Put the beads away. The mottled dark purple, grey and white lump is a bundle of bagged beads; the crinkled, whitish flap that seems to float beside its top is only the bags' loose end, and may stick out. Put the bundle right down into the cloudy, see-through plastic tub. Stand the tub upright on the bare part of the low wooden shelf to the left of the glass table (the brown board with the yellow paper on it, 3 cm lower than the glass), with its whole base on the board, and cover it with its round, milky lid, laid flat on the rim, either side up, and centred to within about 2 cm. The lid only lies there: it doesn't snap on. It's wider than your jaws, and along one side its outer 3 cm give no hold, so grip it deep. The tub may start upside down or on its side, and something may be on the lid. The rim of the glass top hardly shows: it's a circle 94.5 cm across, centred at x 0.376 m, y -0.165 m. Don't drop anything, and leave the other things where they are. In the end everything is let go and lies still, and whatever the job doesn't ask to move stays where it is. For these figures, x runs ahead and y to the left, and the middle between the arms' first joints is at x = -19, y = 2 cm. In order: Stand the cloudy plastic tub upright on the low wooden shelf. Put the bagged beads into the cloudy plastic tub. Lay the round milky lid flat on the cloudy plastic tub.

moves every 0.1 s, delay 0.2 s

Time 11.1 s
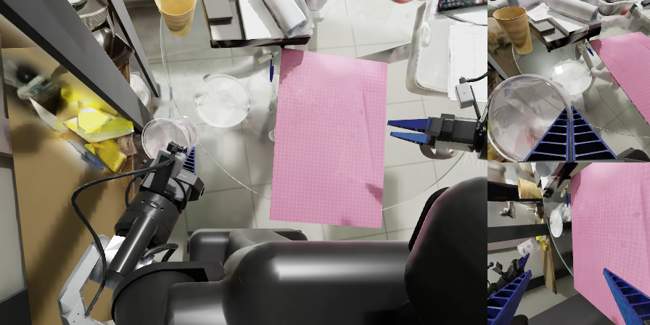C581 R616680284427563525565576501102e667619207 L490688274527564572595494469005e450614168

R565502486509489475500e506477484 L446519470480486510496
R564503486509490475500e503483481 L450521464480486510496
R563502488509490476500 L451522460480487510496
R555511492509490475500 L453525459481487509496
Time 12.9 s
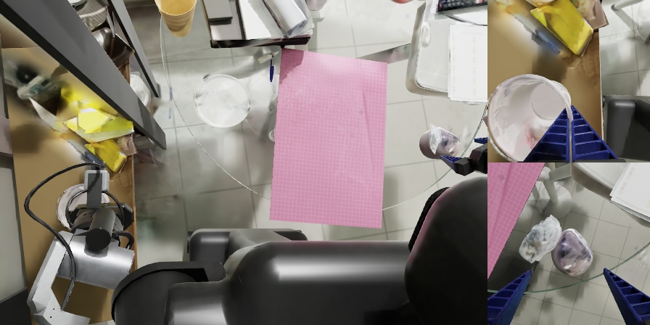C581 R661699279484594531590500544102e670610199 L450717246487593533599513504010e451617169

R505511508500479500500 L502477493
R504516509500482499500 L497463494500500501511
R501520508500486499500 L491456496501500500511
R496522506500491500500 L491465500501500501510
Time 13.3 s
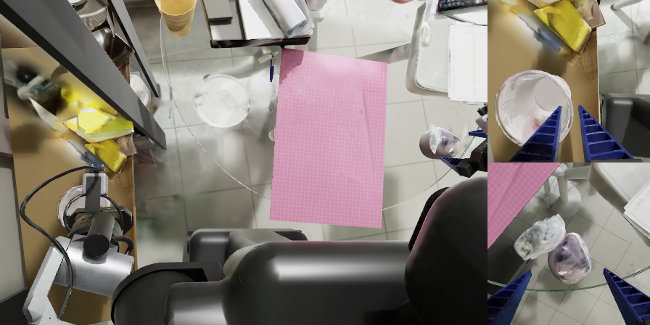C581 R663704282478594526575500566102e670613204 L450709244487594533599513504030e450611167

R494522505499495501500 L493478500500500501505
R495515504 L498490501
R498509503500499500500 L498496501
R500504502 L501498501
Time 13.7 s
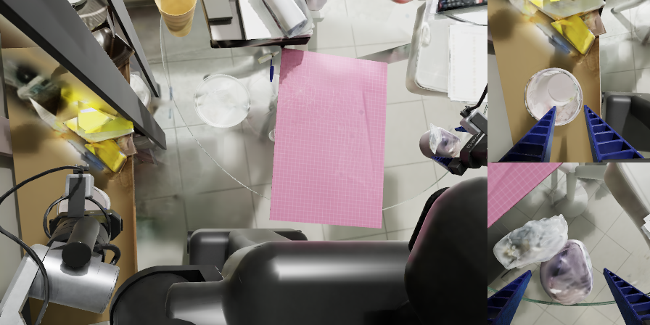C581 R661712284475594523568501573102e669618209 L447699244486593533599513504040e448602166

L501498501
hold
hold
hold
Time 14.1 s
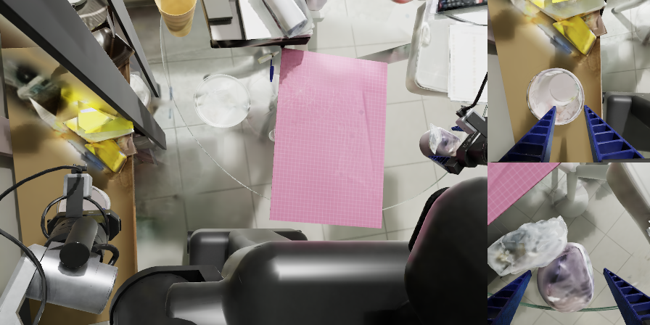C581 R661713284475594523568500574102e668619210 L447699244487593533599513504040e448601166

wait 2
R500500500500500500460
R500500500500500500460
R500500500500500500460
R500500500500500500460
R500500500500500500460
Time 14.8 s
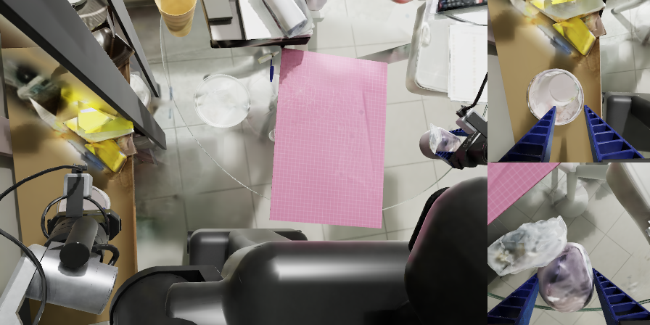C581 R661713284475594523568500574058e668619210 L447699244487593533599513504040e448601166

R500500500500500500460
R500500500500500500460
R500500500500500500460
R500500500500500500460
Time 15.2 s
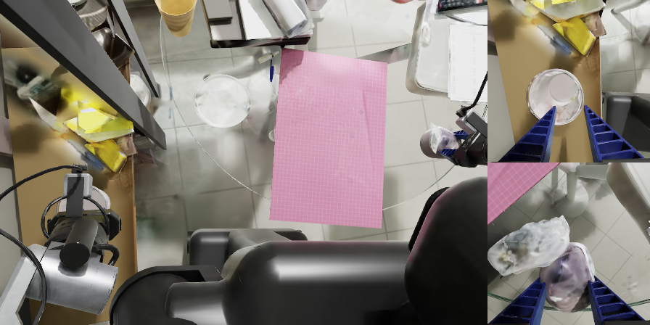C581 R661713284475594523568500574049e668619210 L447699244487593533599513504040e448601166

hold
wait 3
R498489500
R497478500
R477476501
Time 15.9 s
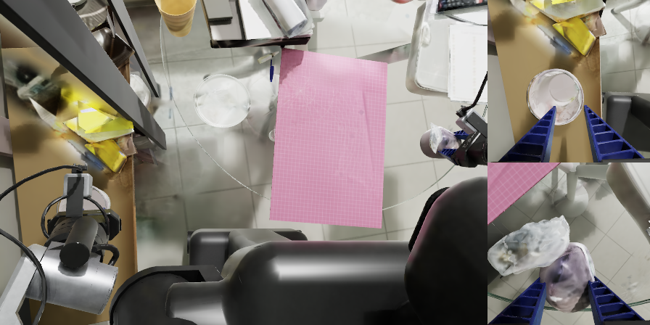C581 R660710284474594523568501573049e669617210 L447699244487593533599513504040e448601166

R457481500
R438489499
R432496498
R427498498
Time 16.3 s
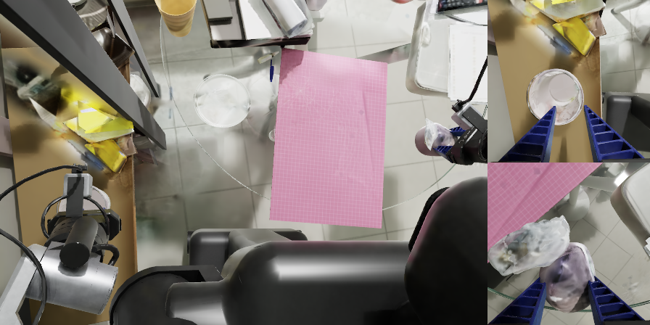C581 R643704285476594523569500572049e668618211 L447699244487593533599513504040e448601166

R427497499
R427497499
R427498499e472540522
R428498499e466541525
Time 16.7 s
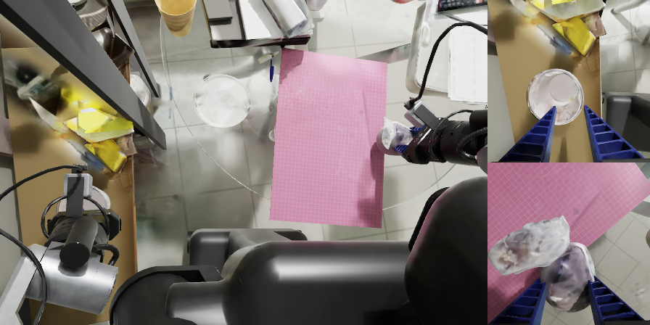C581 R617704285476594523569500573049e663627216 L447699244487593533599513504040e448601166

R428497499
R429497499
R429497499
R429498499
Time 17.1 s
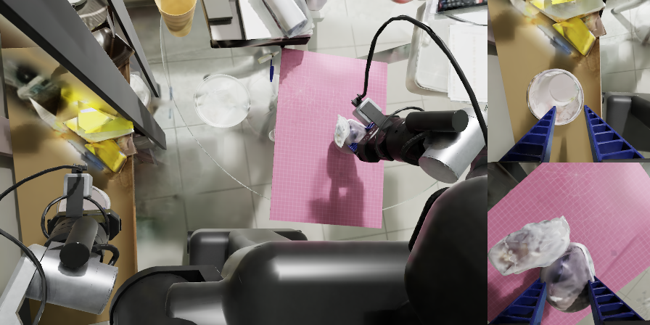C581 R585703286475594523568500573049e645643229 L447699244487593533599513504040e448601166

R430499499
R431499498
R432499498
R446514498
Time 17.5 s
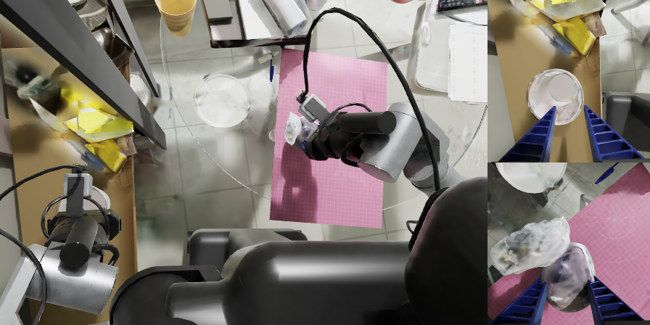C581 R559703287475594523568500573049e628650240 L447699244487593533599513504040e448601166

R461529499e475498513
R484528498e494496511
R496517500
R501508500
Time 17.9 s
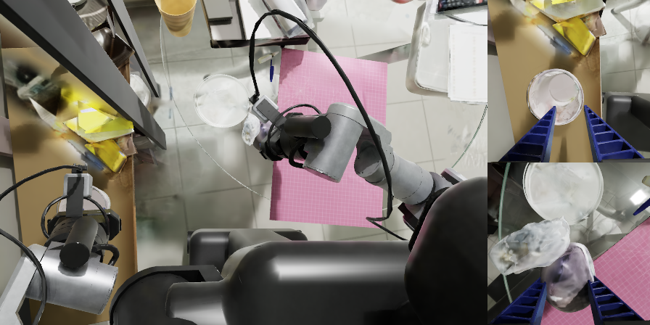C581 R542712287474594523568501574049e615651246 L447699244487593533599513504040e448601166

R502503500
hold
hold
hold
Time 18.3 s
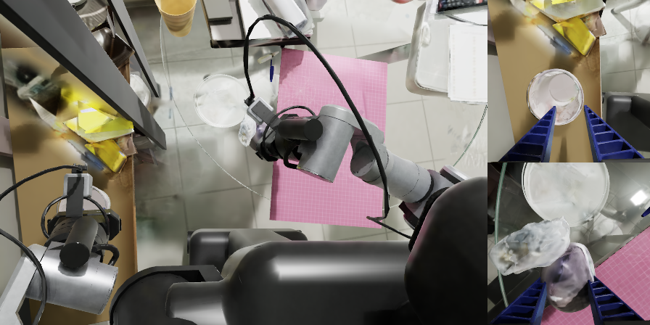C581 R542712287474594523568500574049e615651246 L447699244487593533599513504040e447601167

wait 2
R501501500500500500537 L508501510500504500500
R501501500500500500537 L517502519500508499500
R504489497500500500530 L532502537499514499500
R505476495500500500510e508493511 L541503548498519499500
R513460495e516488515 L548501555500522498500
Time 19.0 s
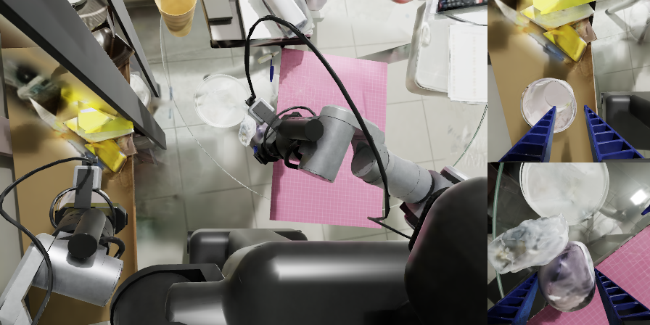C581 R544712286475594523567500574083e617650247 L454700250491594532599512493040e443607175

R521449495 L549501550499522498500
R536460506 L551500543499523498505
R548475517 L554498539499524498505
R559486522e557473500 L558497530498524498517
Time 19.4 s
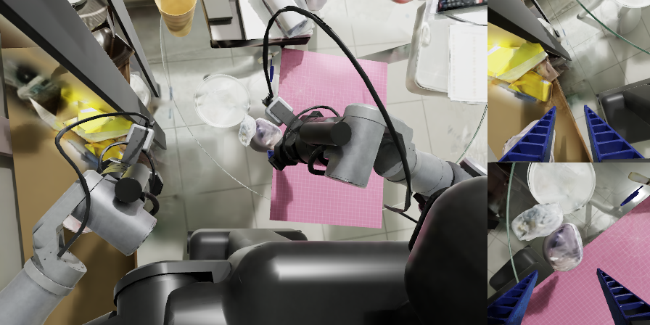C581 R553696284475594522567501574084e626645250 L476700270504595532592509462042e436622199

R559487523e558467496 L562494526498525498514
R563488526 L566492518498526497522
R561489525 L568491515498527497515
R562489525 L569492513498526498522
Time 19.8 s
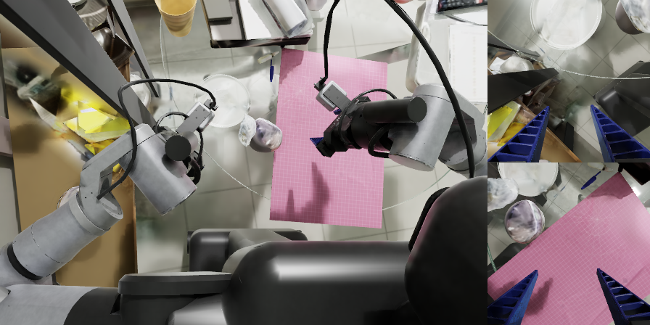C581 R579691292475594522567501575084e647635246 L501698279518595524572504431064e442634223

R563489524 L568493513499525498515
R557491522 L560499512499518498512
R549492520 L550504512499511500505e535504540
R533494514 L533506509500505501500e523499529
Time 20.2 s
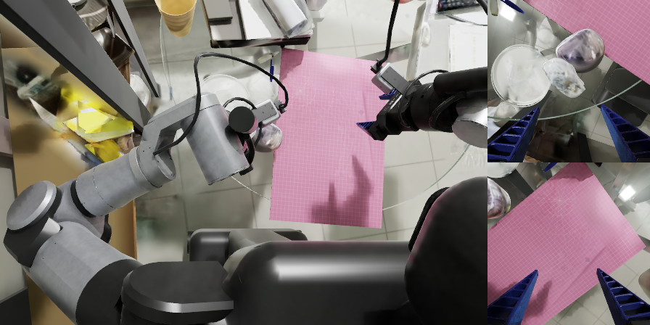C581 R604688300475594522567500574084e660624239 L529695283528595514546500411088e455641243

R521496509 L521505507
R507498504 L508504503
R502498503 L504501501
R498498501
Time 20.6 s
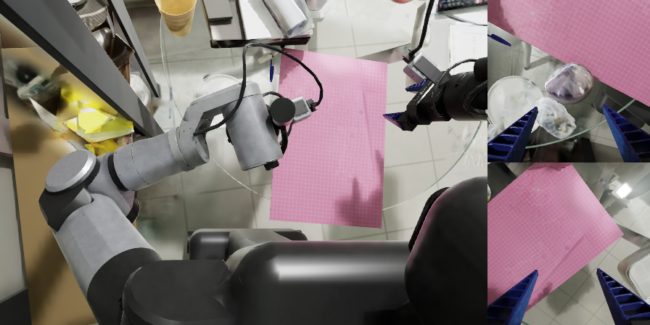C581 R615686303475594522568500574084e664619236 L539697285528595513542500409090e464642251

R498498501
R499498502
R499498502
R499499501
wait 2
L502505501
L504510503
L507520504
L508527504
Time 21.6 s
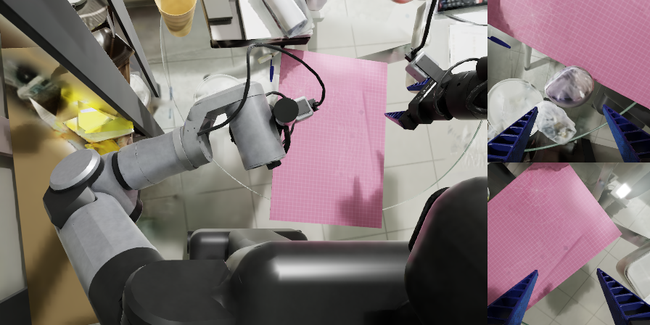C581 R615686304475594523568500574084e665619236 L540699286528595513542500409090e466643251

L507527502
L506524501
L504517501
L502512499
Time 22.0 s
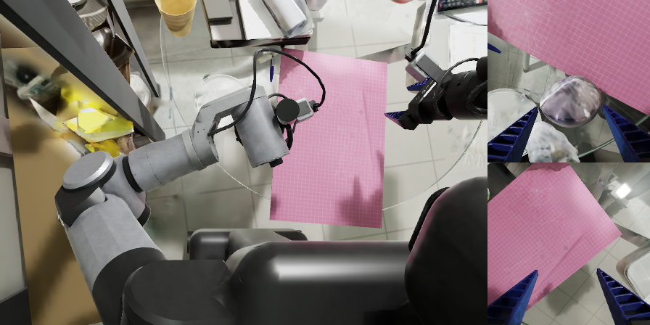C581 R615686304475594523568500574084e665619236 L543709288528595513542501409090e468645250

L501505500
L500502499
hold
hold
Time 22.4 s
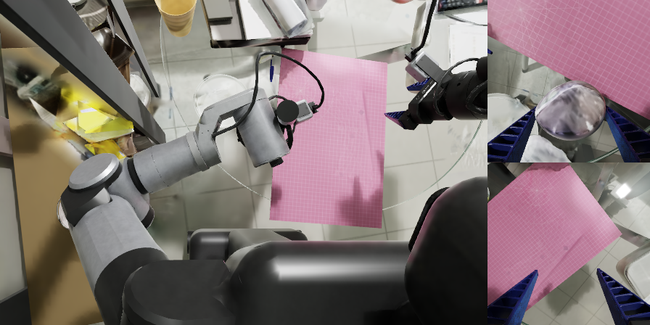C581 R615686304475594523568500574084e665619236 L544712288527595513542500409090e470646250

L500500499500501500460
L500500499499501500460
L500500500499500500460
L500500500500500500460
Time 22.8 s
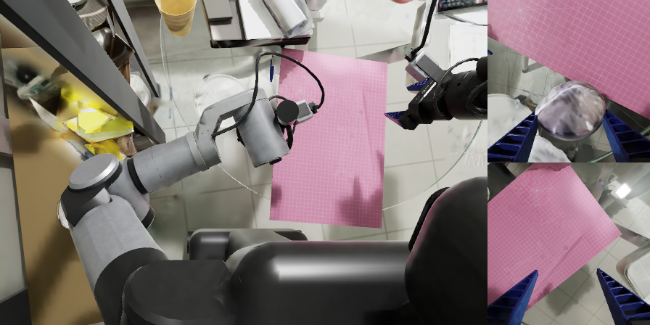C581 R615686304475594523568500574084e665619236 L544712287528595512541500409066e470646250

L500500500500500500460
L500500500500500500460
L500500500500500500460
hold
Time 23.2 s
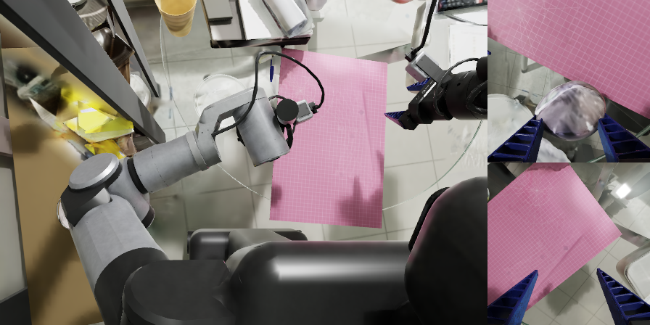C581 R615686304475594523568500574084e665619236 L544712287528595512541500409063e469646250

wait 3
L498490500
L495479499
L480473498501493499490
L466473494501487499490
L451484486500483500490
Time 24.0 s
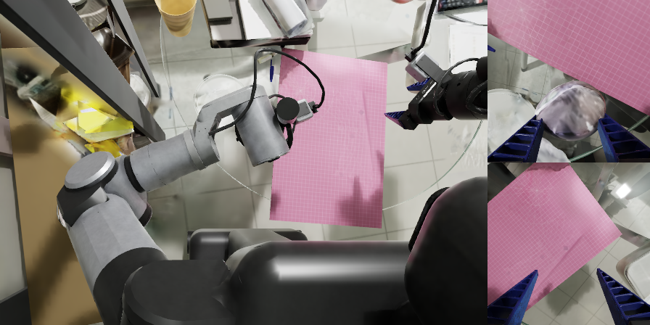C581 R615686304475594523568500574084e665619236 L538704286527595514548500412063e463644247

L445491484501480500490
L439497482500478500490
L441496482500478499490
L440496482500478500490
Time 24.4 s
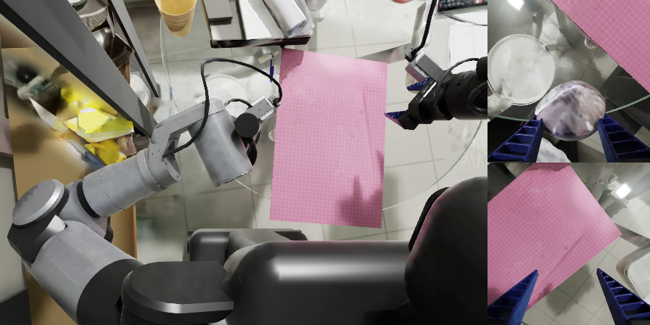C581 R615686304475594523568500574084e665619236 L517701282522595521569500428063e450639235

L441496482501478500490
L441496479500479500490
L442497476500480500490
L443497473500481501490
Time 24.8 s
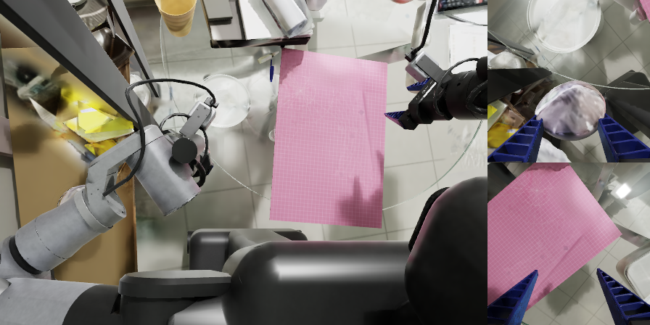C581 R615686304475594523568500574084e665619236 L489700274514595528590499457063e435624212

L444497469500482501490
L446496466500484500490
L446497463499485500490
L445497462499485501490e516462453
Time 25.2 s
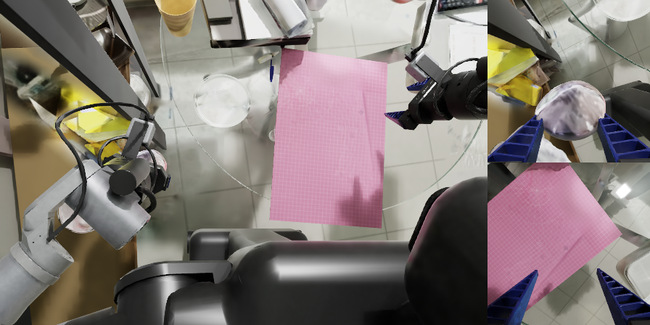C581 R615686304475594523568500574084e665619236 L469699264508595531598499479063e432608195

L445497461499484501490e521468456
L451497465499486501490
L456497470500488501490
L470498480500492501490
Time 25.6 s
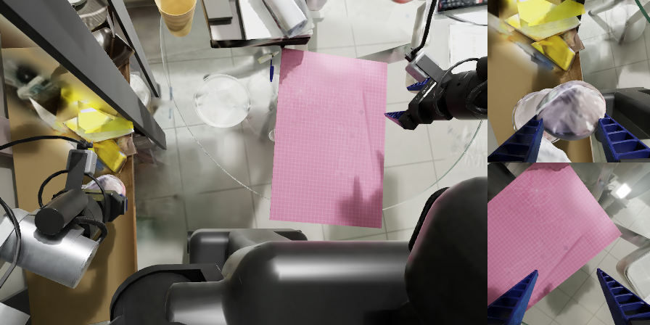C581 R615686304475594523568500574084e665619236 L448698250501595530600499499062e437593179

L480499487499494501490
L492499497
L496499499
hold
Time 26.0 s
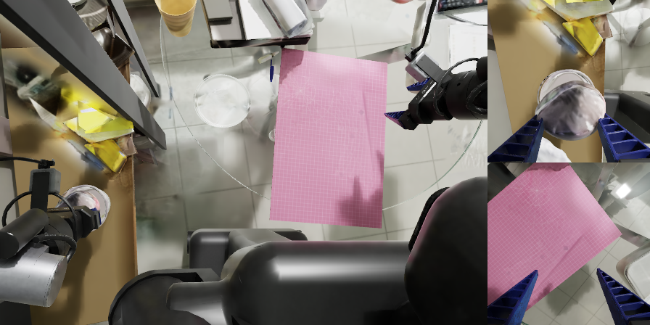C581 R615686304475594523568500574084e665619236 L439697244498595530600500508062e440588174

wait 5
L500512500
L500525501
L501536501
L501541502
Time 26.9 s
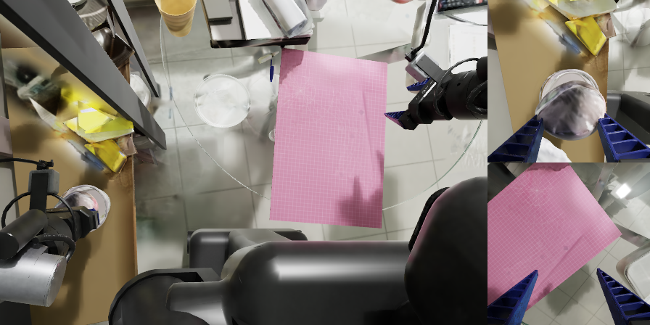C581 R614686304475594523568500574084e665619236 L439702244498595530600500508062e440592175

L501532501
L501521501
L500510501
L500503501
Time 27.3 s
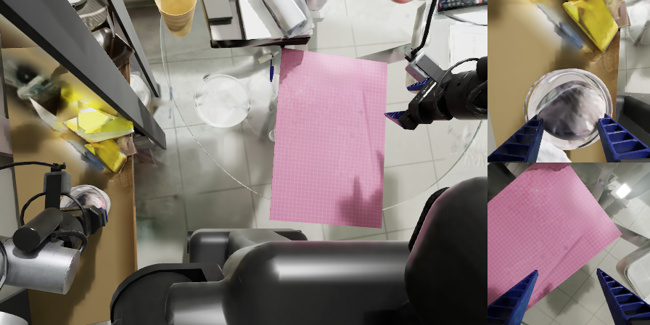C581 R614686304475594523568500574084e665619236 L439714244498595530600500508062e439602176

hold
hold
L499500501501501500514
L499500501501501500508
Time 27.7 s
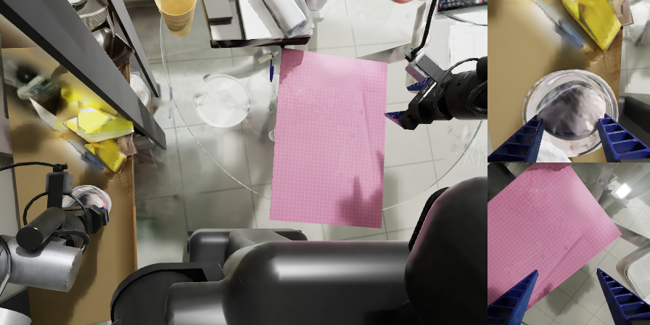C581 R614686304475594523568500574084e665619236 L439715244498595530600500508062e439603176

L500501499500500500506
hold
hold
hold
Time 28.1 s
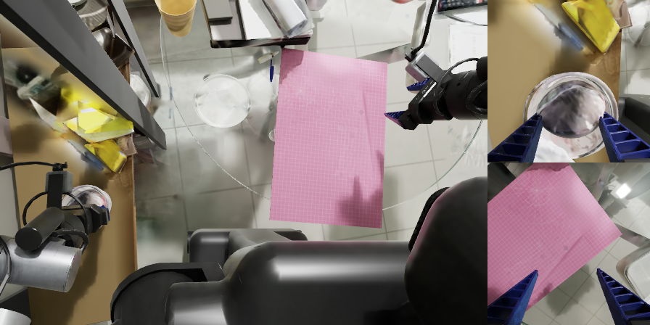C581 R614686304475594523568500574084e665619236 L439715245498595531600499508067e439603176

L500488497
L500476495
L508458504
L516447511
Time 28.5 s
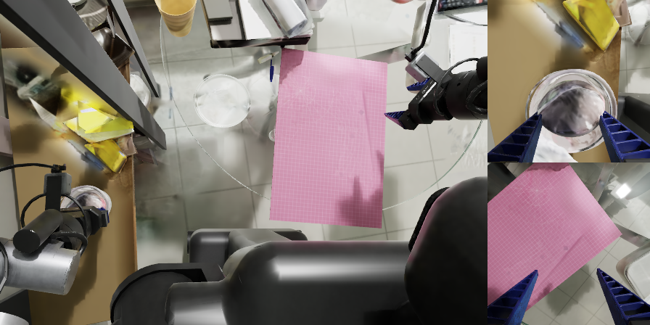C581 R614686304475594523568500574084e665619236 L439711243498595530600500508070e439599175

L535463525506509499500
L549484533510516498500
L560498537512519495500
L562502539514521494500
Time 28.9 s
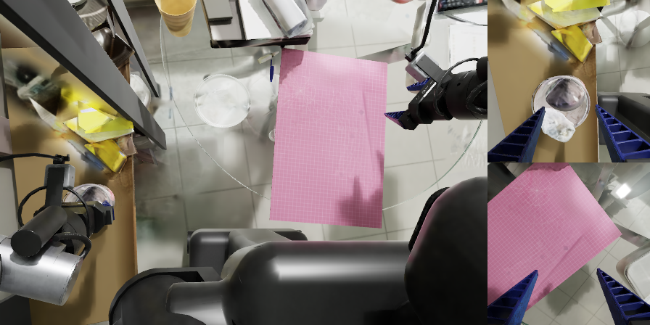C581 R614686304475594523568500574084e665619236 L454697252504592538600498494070e439595176

L561505539514520495500
L558506540513519495500
L556506544512518495494
L550508547511516496494
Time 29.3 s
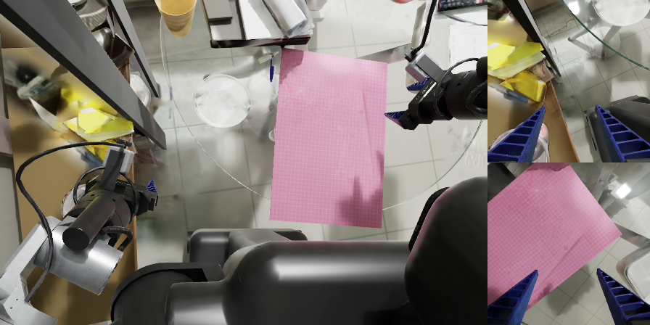C581 R614686304475594523568500574084e665619236 L476699265522584549594495468070e438607181

L547509551510514496488
L544511553509513497491
L542511555508512498487
L542511554508512497491
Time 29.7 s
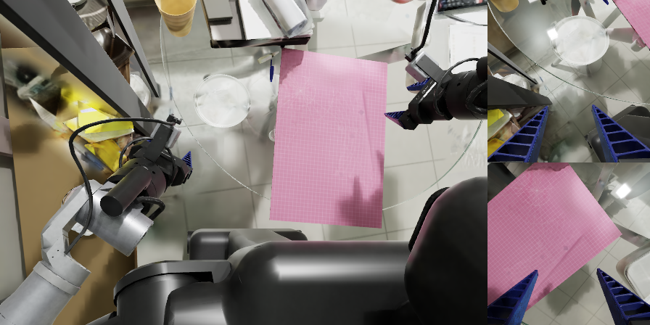C581 R614686304475594523568500574084e665619236 L496704285537576554585496447057e439624196

L537510549507511497490
L532509544506509498494
L522505530505506499495e511515528
L514502519503503499500
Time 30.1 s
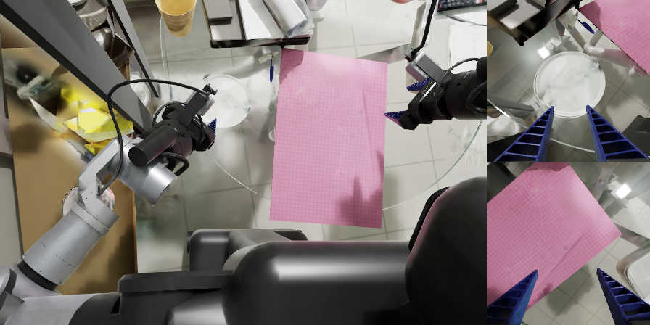C581 R614686304475594523568500574084e665619236 L512709304548569554575499434044e443636213

L506502508
L503498504
L502498501
L502498501
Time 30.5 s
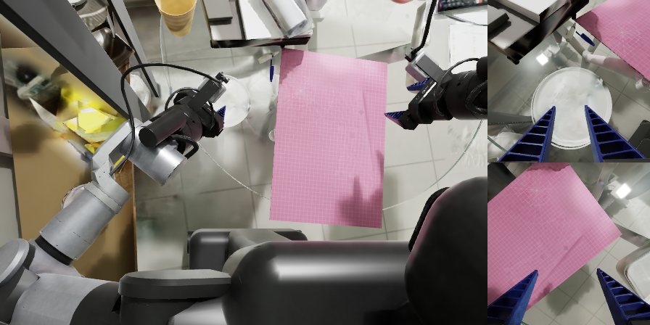C581 R614686304475594523568500574084e665619236 L515709308550568554574500432042e446640219

L502498501
L502498501
L501498501
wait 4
L505509506
L511519511
L511525510
L508524509
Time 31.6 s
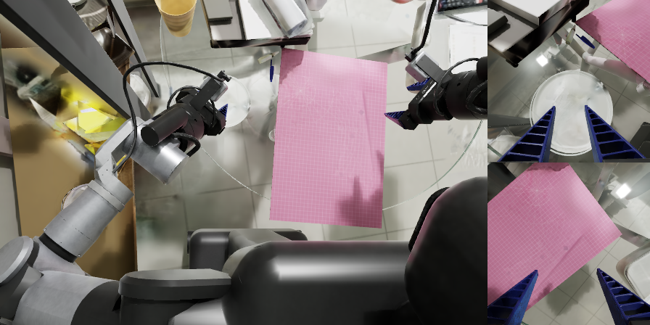C581 R614686304475594523568500574084e665619236 L518713311550567555574500432042e449642221

L503518504
L500512500
L498506499
L499503499
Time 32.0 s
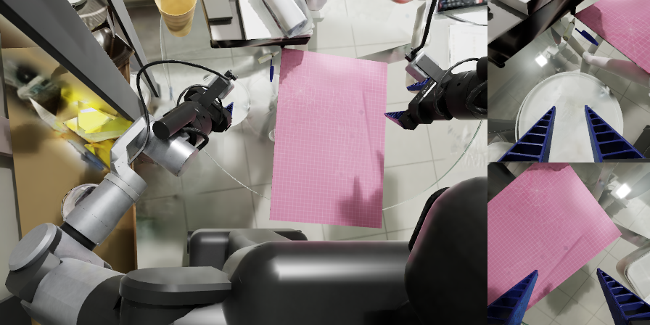C581 R614686304475594523568500574084e665619236 L520719313550567555574500432042e452645224

L499503498
L499503498
L499503498
L499503498
L499503498
L499503499
L499502499
L499502498
L499502498
L499502498
L499502498
L500502493
L501502487
L503502477
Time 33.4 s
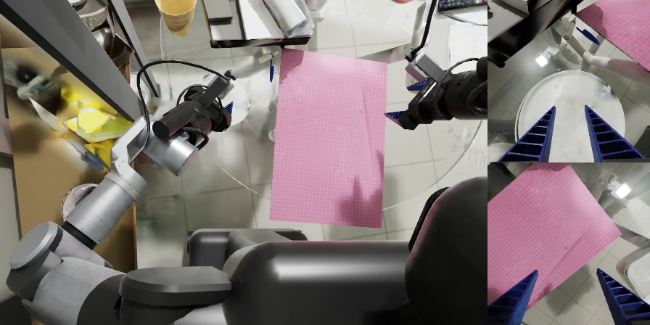C581 R614686304475594523568500574084e665619236 L520719313550567555574501432042e452645223

L505502470
L506502467
L505502467
L505502467
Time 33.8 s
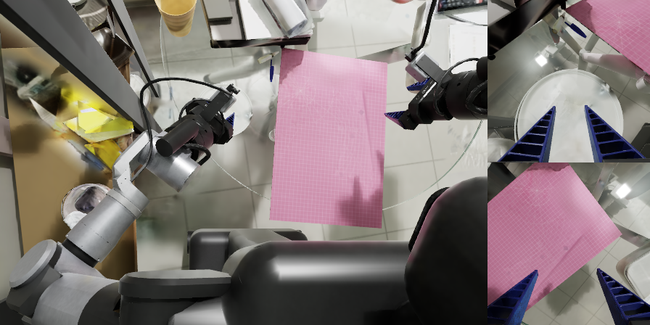C581 R614686304475594523568500574084e665619236 L522719303550567555573501432041e453646215

L505502467
L505502467
L504502467
L504502467
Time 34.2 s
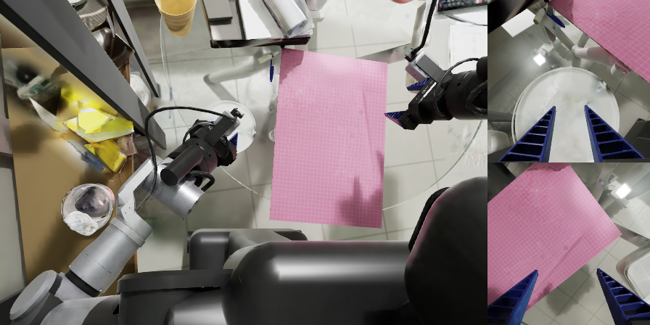C581 R614686304475594523568500574084e665619236 L524719291550567555573501432041e454645203

L504502467
L505502470
L504502473
L502502481
